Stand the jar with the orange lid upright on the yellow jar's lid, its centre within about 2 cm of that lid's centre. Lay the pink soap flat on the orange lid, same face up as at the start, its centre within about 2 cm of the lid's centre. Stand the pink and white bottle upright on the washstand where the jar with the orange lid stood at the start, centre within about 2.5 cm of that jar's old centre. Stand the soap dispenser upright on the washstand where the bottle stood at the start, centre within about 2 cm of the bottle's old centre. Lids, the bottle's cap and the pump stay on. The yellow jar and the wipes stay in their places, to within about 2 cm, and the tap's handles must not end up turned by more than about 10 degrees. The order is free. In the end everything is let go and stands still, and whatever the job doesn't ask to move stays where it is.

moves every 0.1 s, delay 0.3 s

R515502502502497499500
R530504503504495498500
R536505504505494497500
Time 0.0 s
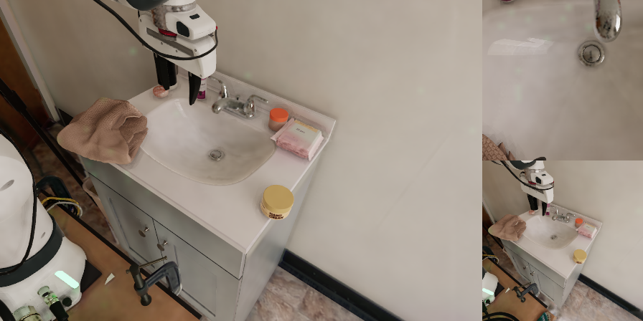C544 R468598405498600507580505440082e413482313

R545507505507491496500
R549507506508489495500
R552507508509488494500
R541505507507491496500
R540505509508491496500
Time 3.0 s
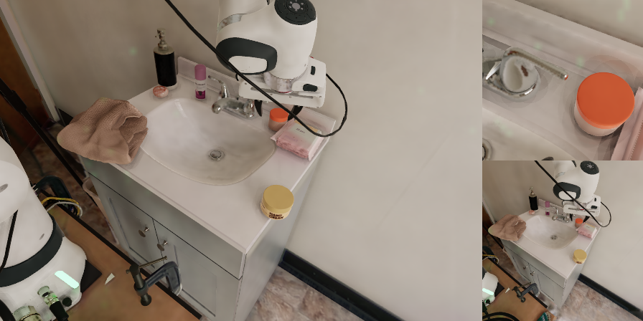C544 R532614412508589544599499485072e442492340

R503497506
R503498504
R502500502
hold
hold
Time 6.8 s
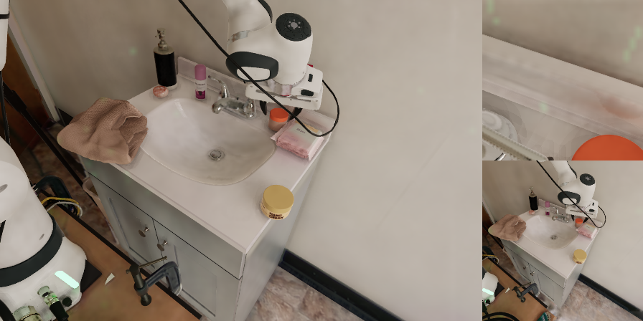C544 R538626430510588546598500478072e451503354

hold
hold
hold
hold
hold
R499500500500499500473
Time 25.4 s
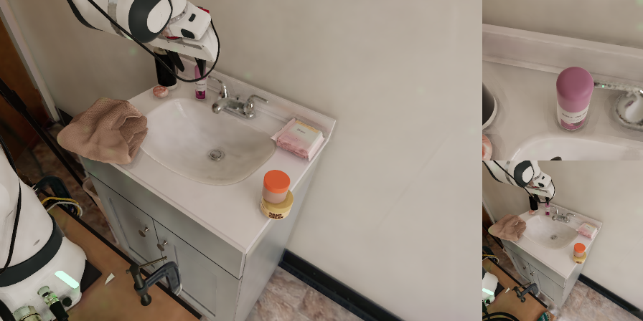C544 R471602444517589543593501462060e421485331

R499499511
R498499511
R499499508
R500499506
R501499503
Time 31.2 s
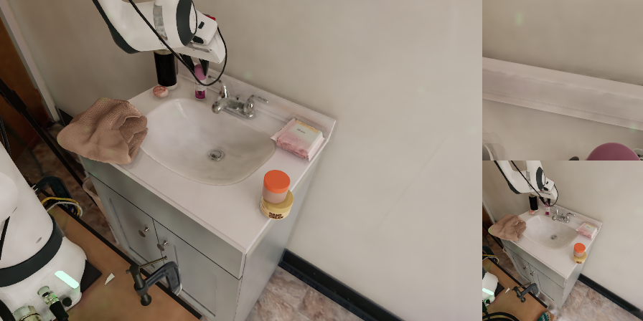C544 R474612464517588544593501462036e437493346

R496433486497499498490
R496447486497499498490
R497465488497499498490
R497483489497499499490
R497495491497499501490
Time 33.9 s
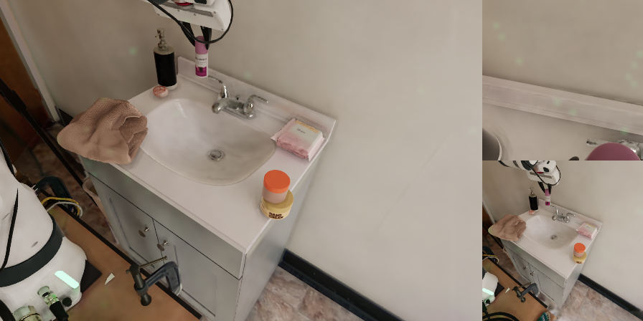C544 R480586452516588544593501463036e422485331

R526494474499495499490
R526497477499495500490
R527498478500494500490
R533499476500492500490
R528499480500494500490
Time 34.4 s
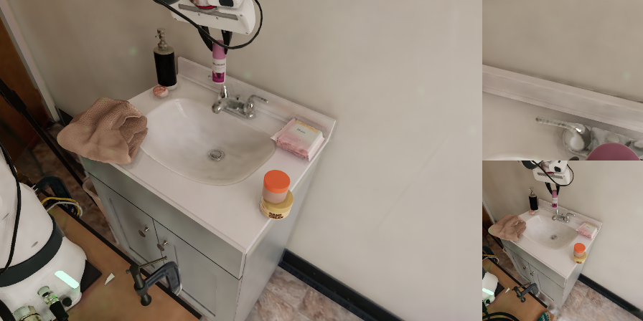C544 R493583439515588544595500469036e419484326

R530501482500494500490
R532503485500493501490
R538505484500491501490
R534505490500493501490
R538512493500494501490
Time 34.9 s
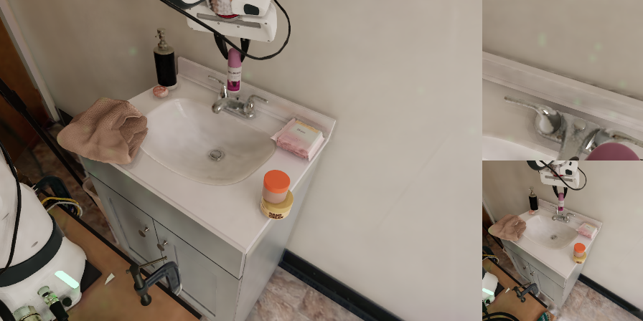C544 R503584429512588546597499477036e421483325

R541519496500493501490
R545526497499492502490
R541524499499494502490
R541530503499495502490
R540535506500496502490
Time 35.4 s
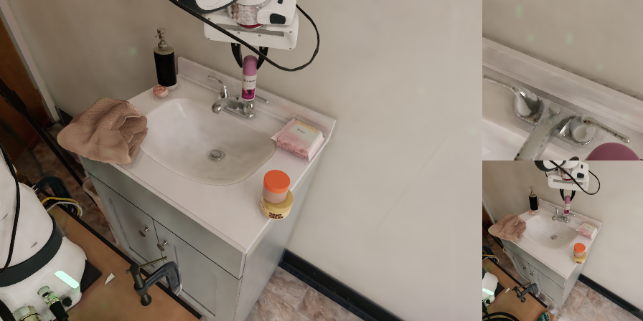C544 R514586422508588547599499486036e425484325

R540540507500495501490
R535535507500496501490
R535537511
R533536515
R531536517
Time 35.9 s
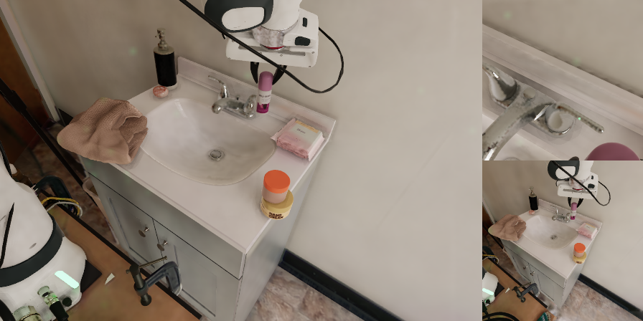C544 R525596420504588547600500493036e436487331

R528532516
R526529516
R523525516
R521522516
R520520516
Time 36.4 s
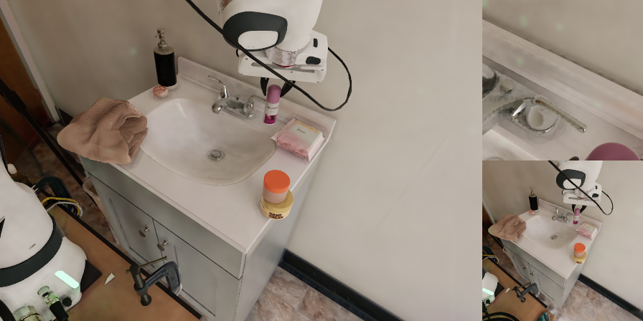C544 R530604422502588547600501493036e443491335

R518519515
R516518514
R515518515
R515518515
R514517515
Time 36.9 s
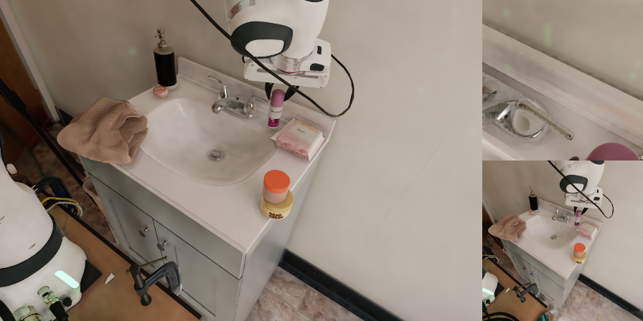C544 R533608424502588547600501493036e448494338

R513515513
R512514512
R511513510
R511512510
R510512509
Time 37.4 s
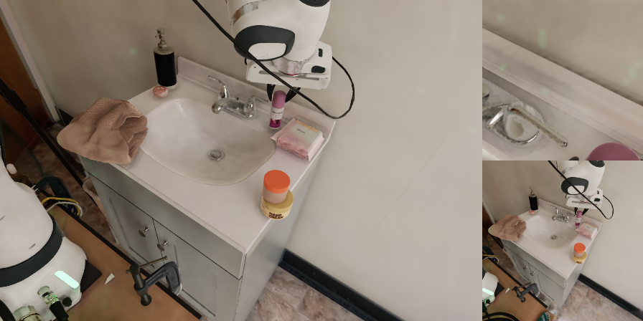C544 R534610426502588547600501493036e450495340

R510512509
R509512508
R507510506
R504506503
R502501500
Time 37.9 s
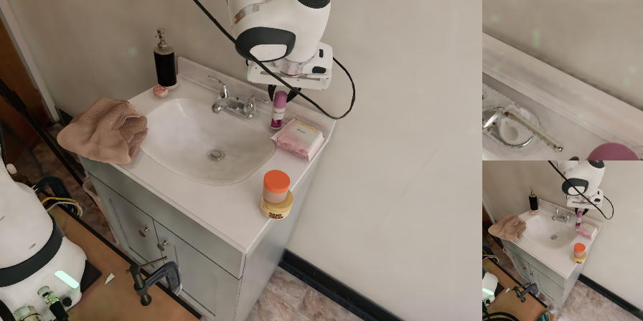C544 R536611428503588547600500493036e451496341

R500501497
R499501496
R498501496
R498501496
R498501496499500500527
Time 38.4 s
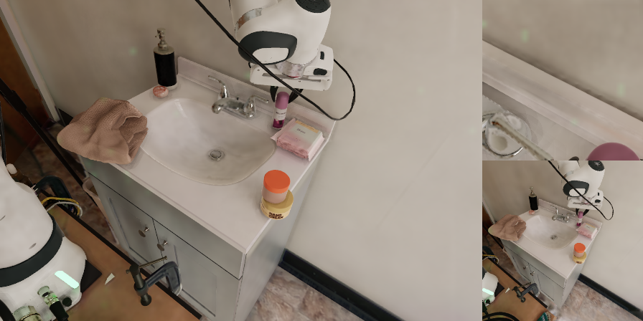C544 R538612429503588547600500493036e453498342

R498501496499500501527
R498501496499500501518
R497500498
R496499499
R496498499
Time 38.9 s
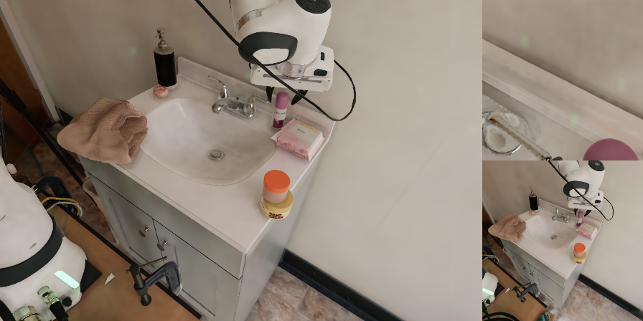C544 R538613429504588547600500493061e453498342

R497498499
R497498499
R498498499
R498497499
R499497499
R499497499
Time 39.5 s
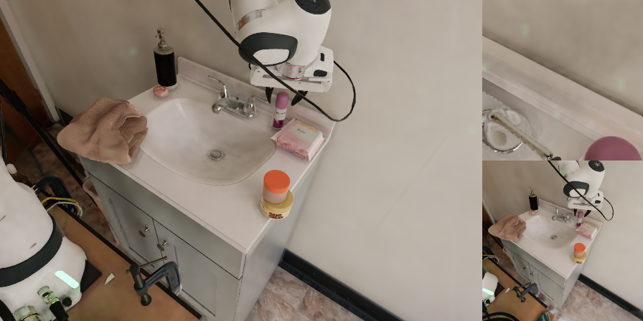C544 R537613429503588547600500493061e453498342

R499497499
R499497499
R499497499
R499498499
hold
hold
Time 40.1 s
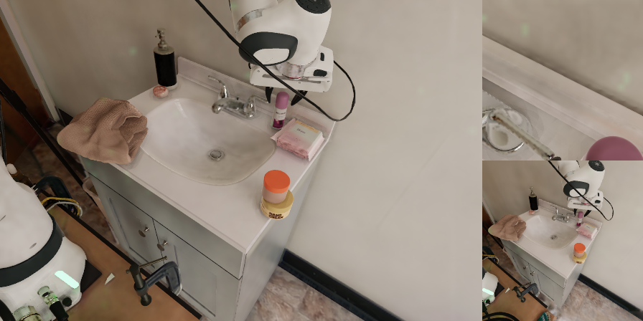C544 R537613429503588547600501493061e453498342

R499501498
hold
hold
hold
hold
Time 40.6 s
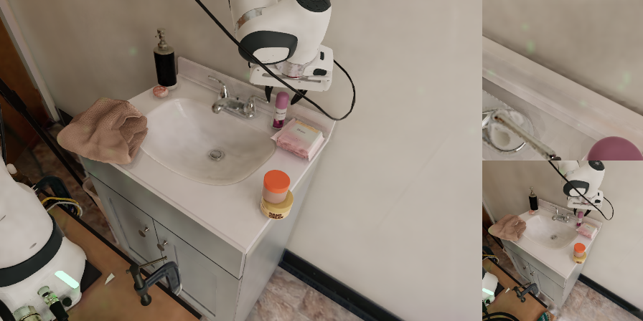C544 R537613428503588546600501493061e452497342

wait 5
R501494496
R501488491
R497476485
R492467479
R478465483
R465467488
R460474494
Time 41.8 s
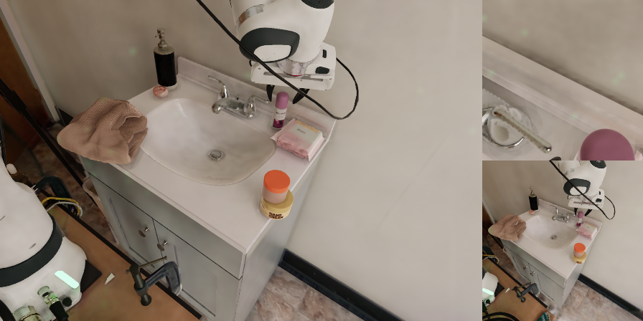C544 R537608426503588547600500493061e449495339

R454483503
R451490510
R450495515500499500500
R452497518
R454498519501499498500
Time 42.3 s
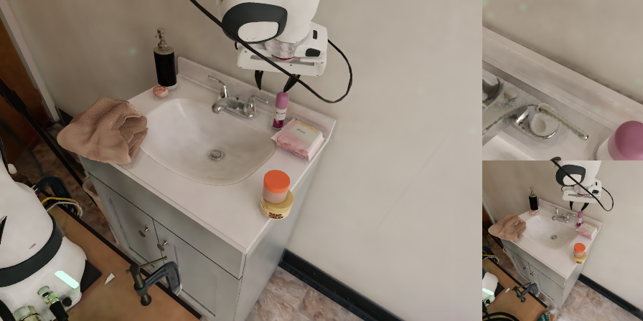C544 R525599423502588547600501494061e439489334

R456498520502499498500
R456498520502499498508
R456498521502499498508
R456498522503499499500
R455497524503499499505
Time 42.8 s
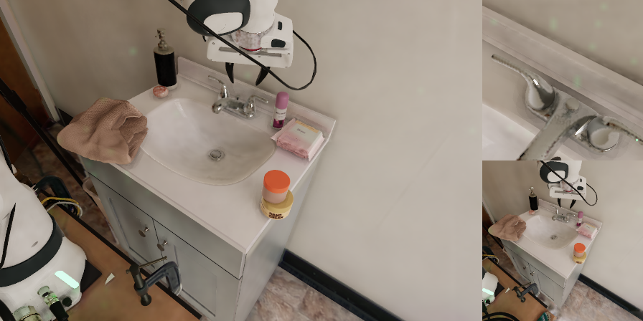C544 R506599429500589546600501498064e431486332

R456497524503499499505
R456496525504499500500
R456496525504499500505
R456496526504500500505
R456496526504500500500
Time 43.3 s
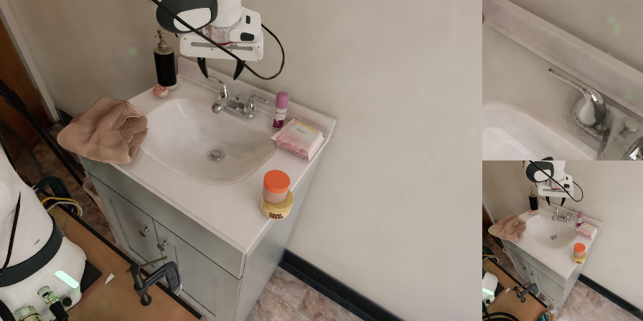C544 R489600437499589546600500502073e426485331

R456495527504500500500
R456494527504500500500
R456494527503500500500
R457493528503500500505
R457493528503499500505
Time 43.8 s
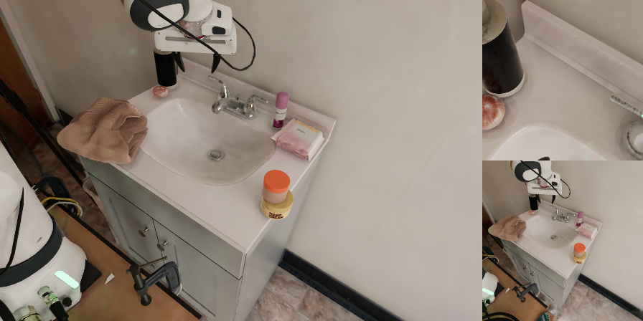C544 R471600446497588547600501506077e423485332

R461494527
R472495522
R477496520
R481496519
R483497520
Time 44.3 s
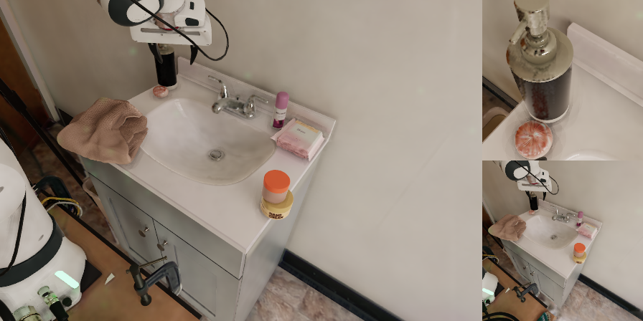C544 R456599453496588548600501508081e420485333

R484497520
R486497519
R488498519
R490498519
R490498519
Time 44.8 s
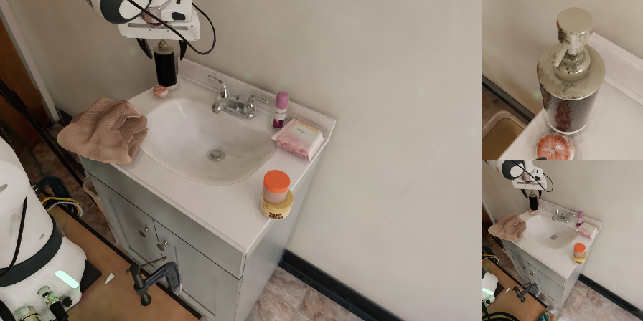C544 R450598455496588548600500507081e420485333

R490498520
R490498520
R493499519
R496499518
R498499517
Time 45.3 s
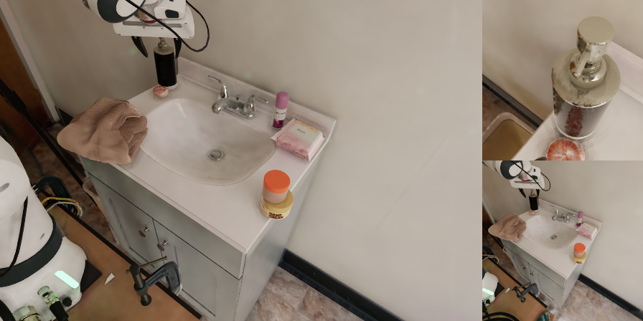C544 R447597457497588548600500507081e419485333

R498499517
R498499517
R498499517
R499500516
R500502513
R501502508
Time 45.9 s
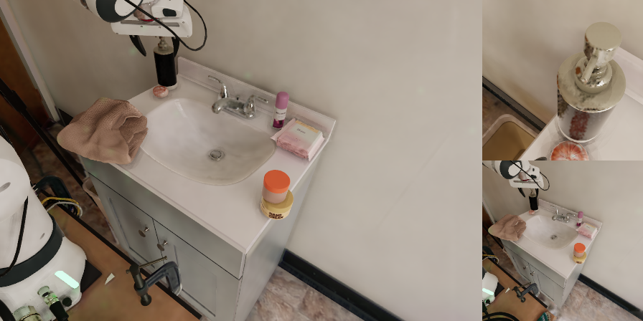C544 R446597458497587549600500507081e419485334

R502502504
hold
R501499498
R500498497
R499498497
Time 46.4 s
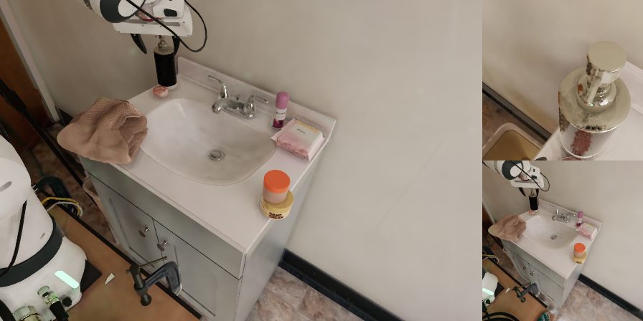C544 R446598462496587550600501506081e421486337

R500498497
R500498497
R500498497
R500498497
R500498497
R500498497
R500498497
R500498497
R500499497
R500500496
R500501496
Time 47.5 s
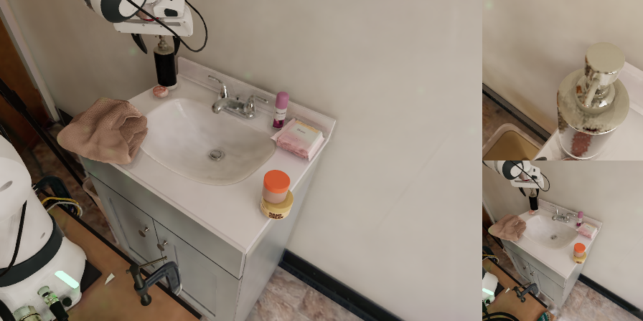C544 R446597462496587550600501507081e421486337

R499501496
R499501497
hold
hold
hold
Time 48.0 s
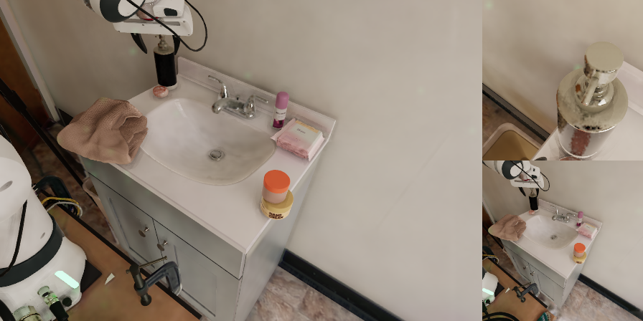C544 R446597461496587550600500507081e421486336

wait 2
R499506508
R498512515
R497518524
R497523531
R498525538
R500525541
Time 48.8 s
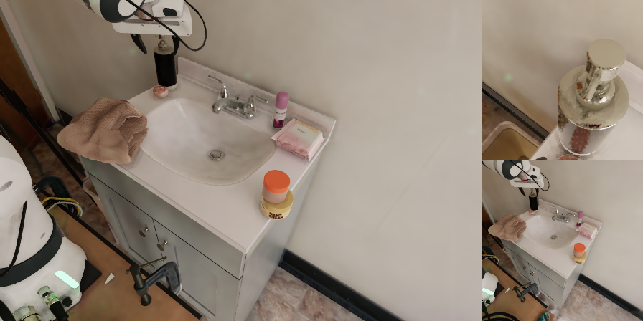C544 R445598461497587549600499507081e421486337

R501521536
R502519534
R502516531
R502513528
R501512527
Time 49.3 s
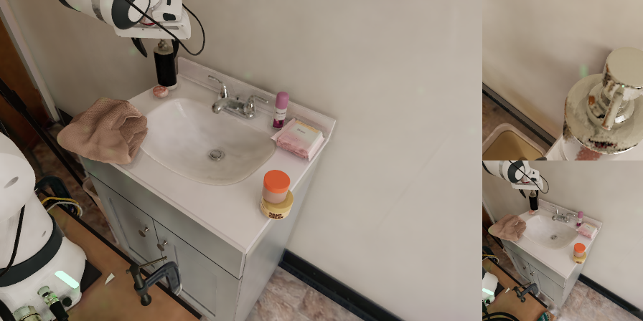C544 R444603468497587548600499507081e425489344

R501512526
R501512525
R502513525
R502513524
R502513523
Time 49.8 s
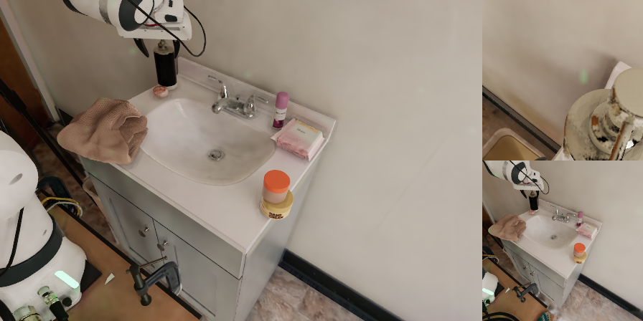C544 R444605472497587549600500507081e427491348

R502512521
R502511519
R503510517
R503509516
R503509515
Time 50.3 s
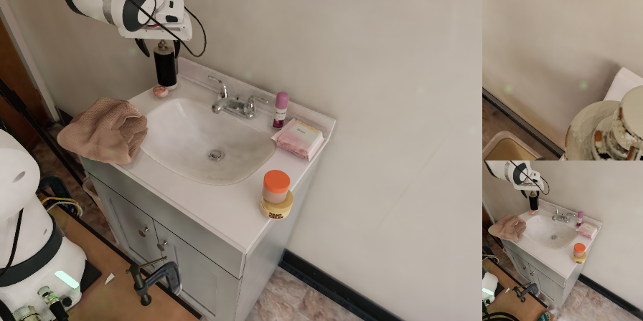C544 R443606475497587549600500507081e428492350

R502509513
R501508510
R500506506
R500502502
R500498499
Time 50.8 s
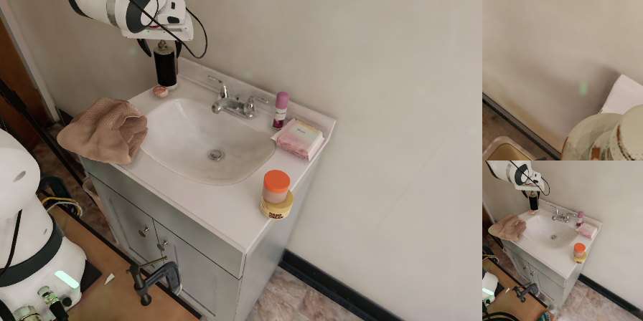C544 R444608478496587550600500507081e429494353

R500496497
R500496496
R499497496
R499497496
R499497496
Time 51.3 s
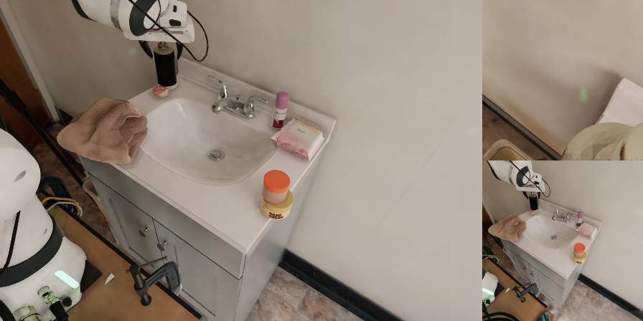C544 R444609480496587550600501507081e430495355

R500497496
R500497495
R500498495
R500499495
R499501495
R499501495
R500501496
R500501498
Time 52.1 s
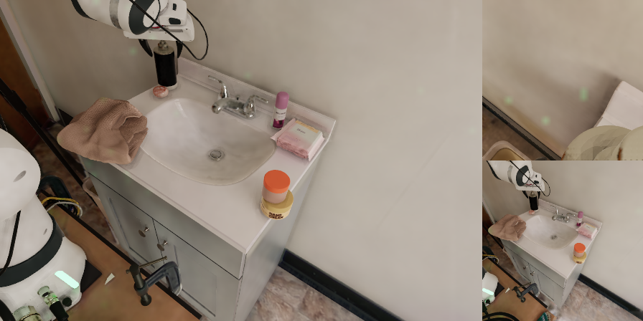C544 R444608480496586550600500507081e430495354

hold
hold
hold
R501500500500500500471
R501500500500500500471
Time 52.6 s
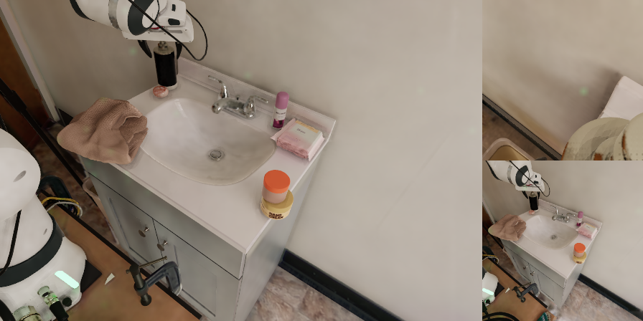C544 R444608479496587550600500507081e430495354

R501500500500500500483
R500500500500500500487
R500500500500500500487
R500500500500500500487
R501498503
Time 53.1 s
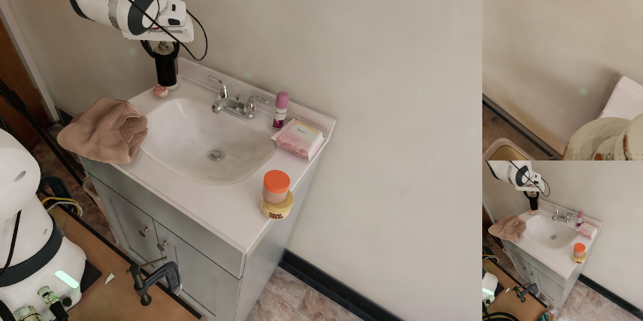C544 R444608479496587550600500507066e430495354

R501495506
R503489509
R506482512
R505482512
R504483513
R502486511
R501489510
R501490510
R501490510
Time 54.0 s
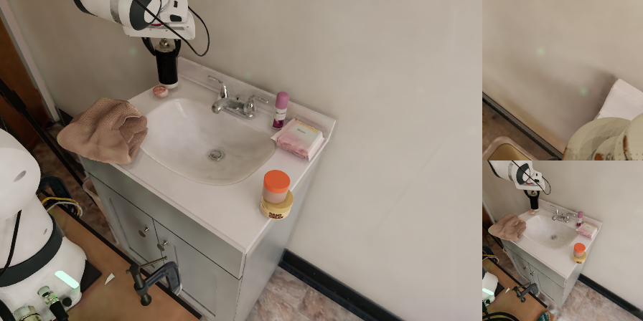C544 R445607479496587548600501506066e430494353

R501491509
R500493506
R499497504
hold
hold
